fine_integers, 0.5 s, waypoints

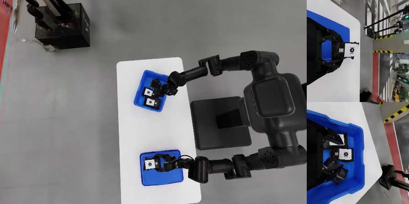R 545 -262 70, 51 -22 -83, -39 -92 0, 81. L 563 267 142, 76 1 -64, 1 -100 -1, 65. Camera 559 103 1282, -2 -23 -97, -100 8 0
54493,-26187,7030,28411,-5790,8663,8077,56348,26726,14240,-28421,-44,-13216,6460

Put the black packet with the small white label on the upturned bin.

54771,-26489,5644,28416,-5798,8646,8052,56342,26732,13041,-28505,-86,-13232,2568
